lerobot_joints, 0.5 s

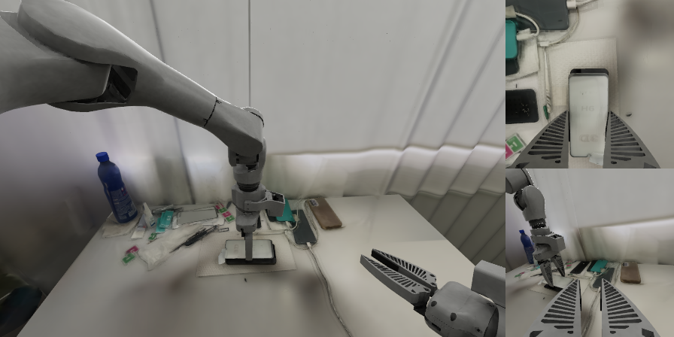R joints -157 -27 39 -142 47 8 28, 163 -253 178, 84 48 -26, 45 -88 -17, 35. L joints -41 11 127 -97 -78 53 -26, 308 23 44, 1 1 -100, -100 3 -1, 65. Base. Camera -115 22 588, 85 -2 -52, -2 -100 0
{"right_j1.pos": -157.4, "right_j2.pos": -26.7, "right_j3.pos": 38.7, "right_j4.pos": -141.8, "right_j5.pos": 47.1, "right_j6.pos": 8.3, "right_j7.pos": 28.4, "right_grip.pos": 29, "left_j1.pos": -40.6, "left_j2.pos": 11.0, "left_j3.pos": 126.7, "left_j4.pos": -96.5, "left_j5.pos": -77.7, "left_j6.pos": 53.2, "left_j7.pos": -26.0, "left_grip.pos": 54, "forward.pos": 0.0, "left.pos": 0.0, "turn_left.pos": 0.0}

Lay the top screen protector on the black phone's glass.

{"right_j1.pos": -157.4, "right_j2.pos": -26.7, "right_j3.pos": 38.7, "right_j4.pos": -141.8, "right_j5.pos": 47.1, "right_j6.pos": 8.3, "right_j7.pos": 28.4, "right_grip.pos": 30, "left_j1.pos": -39.2, "left_j2.pos": 9.7, "left_j3.pos": 126.6, "left_j4.pos": -94.8, "left_j5.pos": -77.7, "left_j6.pos": 53.2, "left_j7.pos": -26.0, "left_grip.pos": 52, "forward.pos": -0.3, "left.pos": 0.0, "turn_left.pos": 0.0}
